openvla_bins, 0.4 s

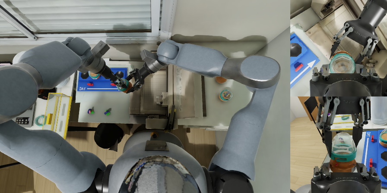R -100 -48 878, -68 51 53, -26 -84 48, 64. L -116 -63 842, 44 35 83, 64 53 -56, 64. Camera 1002, -5 -22 -97

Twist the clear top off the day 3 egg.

128 128 128 128 128 128 57 105 118 104 130 125 130 55
